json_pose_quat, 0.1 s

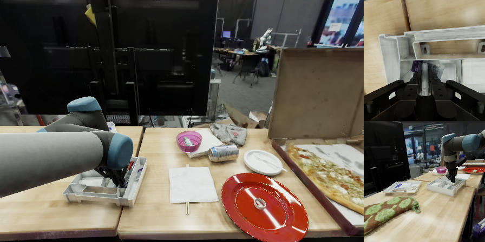R 363 105 38, 6 -20 -98, -21 95 -21, 10. Camera 15 -242 518, 83 29 -47, 34 -94 3
{"arm": {"position": [0.363, 0.105, 0.038], "rotation": [0.016, -0.110, 0.988, -0.104], "gripper": 0.010}}

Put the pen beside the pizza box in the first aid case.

{"arm": {"position": [0.363, 0.105, 0.039], "rotation": [0.016, -0.111, 0.988, -0.103], "gripper": 0.002}}
